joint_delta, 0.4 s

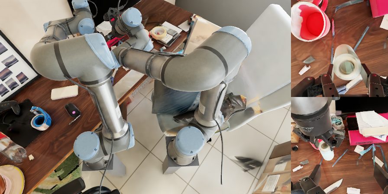R joints -48 -102 -105 -20 91 0, 600 135 276, 49 45 -74, 67 -75 -1, 88. L joints -75 -112 -90 -67 90 -16, 636 259 153, 1 0 -100, 51 -86 0, 49. Camera -191 -34 971, 49 -1 -87, -4 -100 -1

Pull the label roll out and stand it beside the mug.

R466632522271463549500 L499466462569500499460
